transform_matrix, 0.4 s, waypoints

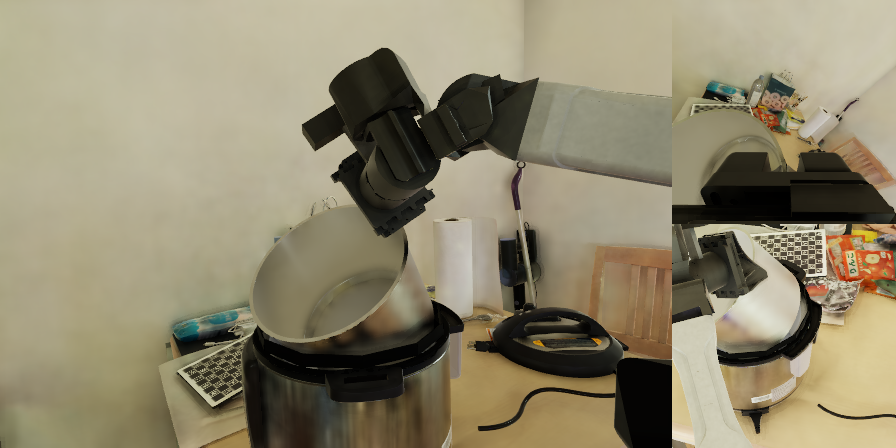R 535 113 360, 83 -50 -25, -34 -81 48, 7. Camera 173 459 434, 81 -57 -13, -58 -81 -6
matrix: 0.444 -0.341 0.828 0.535 0.315 -0.806 -0.501 0.113 0.839 0.484 -0.250 0.360; gripper: 0.007

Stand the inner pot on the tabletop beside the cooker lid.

matrix: 0.331 -0.414 0.848 0.504 0.275 -0.818 -0.506 0.107 0.903 0.400 -0.157 0.428; gripper: 0.000
